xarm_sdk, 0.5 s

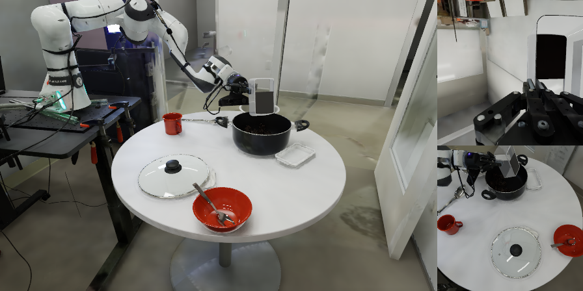R 774 34 242, 44 -89 8, 90 44 -3, 3. Camera 838 -971 549, -16 86 -48, 98 19 0
arm.set_servo_cartesian([774.4, 34.0, 242.2, -22.0, 84.9, -85.7])
arm.set_gripper_position(29)

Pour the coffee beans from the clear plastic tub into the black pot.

arm.set_servo_cartesian([760.1, 31.0, 249.7, -37.7, 86.7, -101.4])
arm.set_gripper_position(0)
